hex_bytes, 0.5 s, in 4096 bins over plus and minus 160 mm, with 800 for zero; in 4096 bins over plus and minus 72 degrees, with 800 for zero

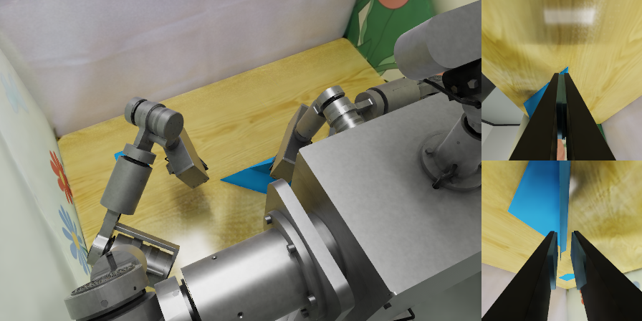R 88 858 532, -26 96 9, -33 0 -94, 14. L -97 862 527, 31 94 15, -43 -1 91, 0. Camera 992, 0 84 54, 100 0 0

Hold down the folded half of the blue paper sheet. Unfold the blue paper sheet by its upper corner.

7FCB068267627FD82A43F804801800800800800FFF
